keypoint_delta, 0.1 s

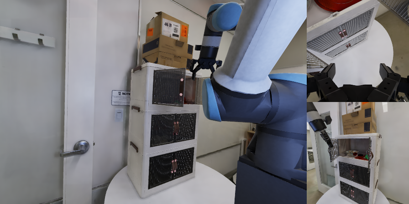R 246 -100 632, 0 90 43, 100 0 -2, 80. Camera 626, 0 4 100, 100 -5 0

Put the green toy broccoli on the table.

R515555545480456553488461569
